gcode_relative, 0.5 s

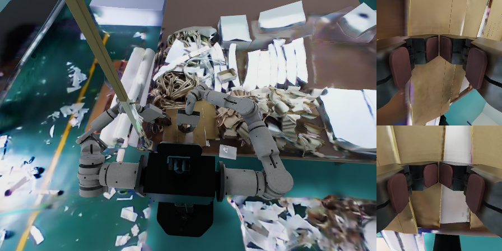R 475 23 14, 0 9 -100, -6 -99 -9, 12. L 528 148 25, 8 -61 -79, 9 -78 62, 15. Camera -199 -45 1393, 46 3 -88, 6 -100 0

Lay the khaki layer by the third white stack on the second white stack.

T1 G91 G1 X1.9 Y-12.9 Z-0.1 A-1.3 B0.3 C3.8 S11.4
